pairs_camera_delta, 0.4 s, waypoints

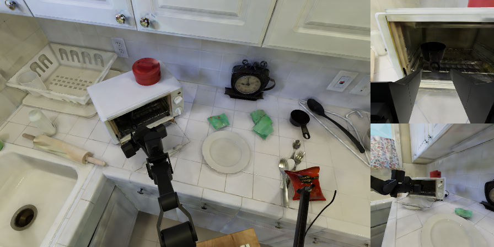R -200 32 838, -57 -52 64, 81 -47 34, 49. Camera 820, -1 -58 -82

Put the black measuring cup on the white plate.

position x=-30 y=-29 z=+29 rotation rx=+3.6 ry=-2.4 rz=+0.4 grip=+1
